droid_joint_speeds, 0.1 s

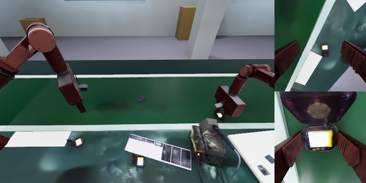R joints 24 66 -8 -27 97 81 -92, 781 -485 13, 0 0 -100, 100 8 0, 49. L joints -21 74 -35 -78 -75 114 5, 658 250 216, 5 -10 -99, -88 -48 0, 70. Base. Camera 255 -1 612, 78 1 -63, 1 -100 0

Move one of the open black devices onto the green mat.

[0.18, 0.02, -0.02, -0.24, 0.00, 0.15, 0.83, 0.92, 0.00, 0.00, 0.00, 0.00, 0.00, 0.00, 0.00, 0.24, 0.000, 0.000, 0.00]
